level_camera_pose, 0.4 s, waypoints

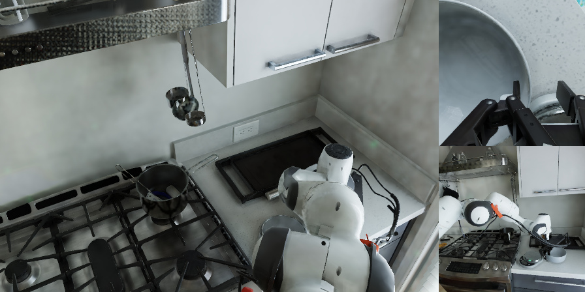R 314 976 772, 3 99 12, -22 12 -97, 46. Camera 1035, 0 64 76, 100 0 0
R579744443503599512478512403046

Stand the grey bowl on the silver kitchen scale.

R581745446503599515480515403046
